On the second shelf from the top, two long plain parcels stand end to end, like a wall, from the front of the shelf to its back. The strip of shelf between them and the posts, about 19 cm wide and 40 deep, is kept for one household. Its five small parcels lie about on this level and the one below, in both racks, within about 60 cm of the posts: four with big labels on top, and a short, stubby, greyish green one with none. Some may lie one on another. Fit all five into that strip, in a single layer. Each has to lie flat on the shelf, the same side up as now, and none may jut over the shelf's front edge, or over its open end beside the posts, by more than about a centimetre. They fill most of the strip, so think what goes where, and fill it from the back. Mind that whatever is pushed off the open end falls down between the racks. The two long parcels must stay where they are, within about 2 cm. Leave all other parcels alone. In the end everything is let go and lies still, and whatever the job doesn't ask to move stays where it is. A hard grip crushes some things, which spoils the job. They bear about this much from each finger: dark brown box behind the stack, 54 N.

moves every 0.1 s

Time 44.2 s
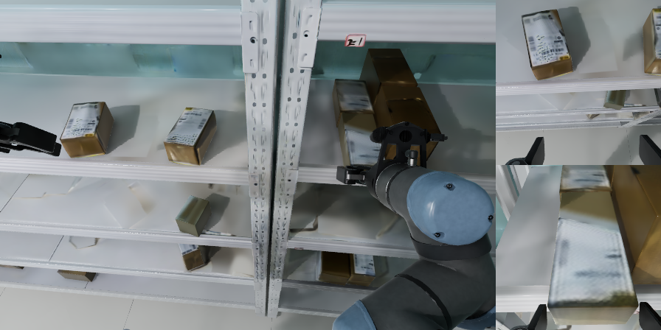C548 R560624355508567574599500490085 L407588340506587549599500488087

R498500475
R498500479
R499501486500500500460
R499503493500500500460
R500503500500500500460
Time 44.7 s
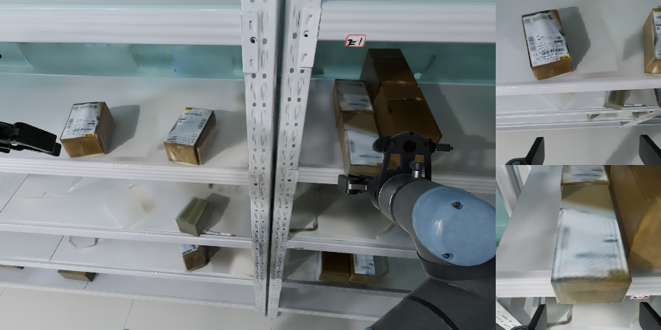C548 R559624350508567574599500490080 L407588340506587549599500488087

R500503505
R501502509500500500469
R501501512500500500483
R502500516
R502500519
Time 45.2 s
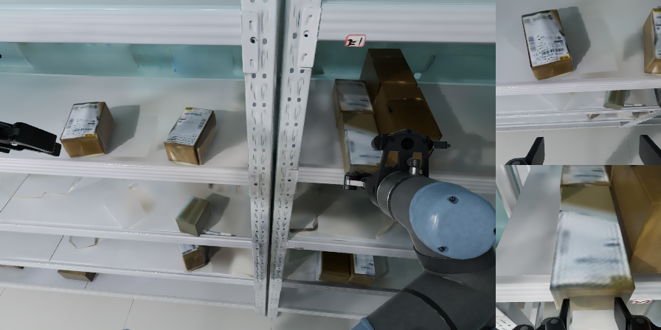C548 R559624353508567574599500490045 L407588340506587549599500488087

R502500522
R503500523
R503500524
R503501524
R503501524
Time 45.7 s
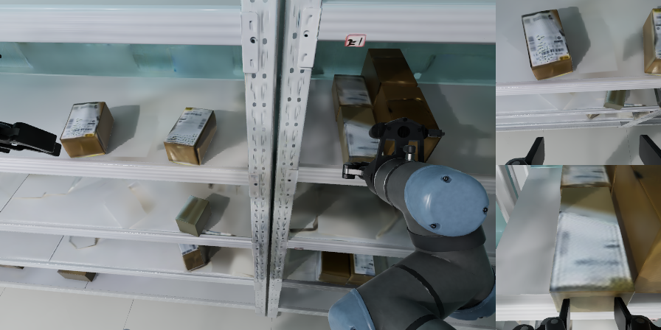C548 R560624359508567574599500490045 L407588340506587549599500488087

R502501518
R501501514
R501500511
R500497503
R500493496
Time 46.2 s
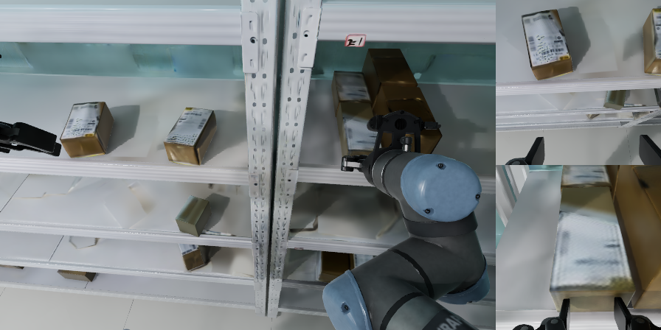C548 R561624364508567574599500490045 L407588340506587549599500488087

R499490490500500499540
R499487485500500500540
R498485482500500500540
R498486481500500500540
R498486481500500500534
